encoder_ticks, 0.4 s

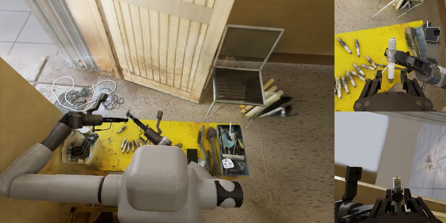R joints 9 5 -52 -91 87 1 5, 408 197 324, 61 78 12, 25 -5 -97, 23. L joints -63 91 78 -113 -115 44 -12, 374 222 325, 30 -70 -65, -31 -72 62, 35. Camera -38 -11 1284, 44 -1 -90, 3 -100 2
2146,2110,1453,1017,3033,2059,2109,23,1328,3079,2937,766,745,2552,1913,35

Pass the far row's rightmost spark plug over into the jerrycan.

2146,2110,1453,1017,3033,2059,2109,0,1334,3063,2943,769,744,2538,1925,18
